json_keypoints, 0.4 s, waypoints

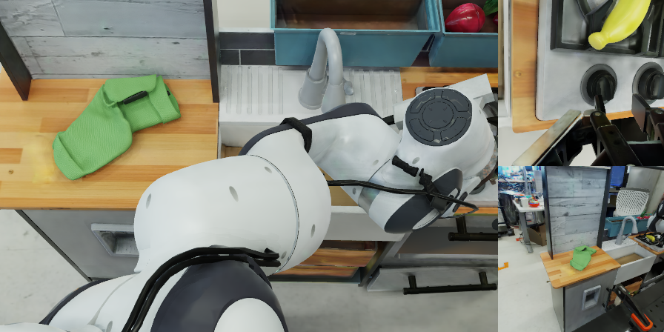R 601 -556 51, 16 -45 -88, 10 -88 47, 30. Camera 230 -196 922, 41 0 -91, 0 -100 0
{"arm": {"points": [582.0, -501.9, 156.7, 598.2, -534.3, 39.6, 603.1, -578.5, 63.4]}}

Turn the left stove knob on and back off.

{"arm": {"points": [589.7, -494.7, 149.9, 602.5, -520.3, 30.7, 614.9, -564.5, 52.3]}}
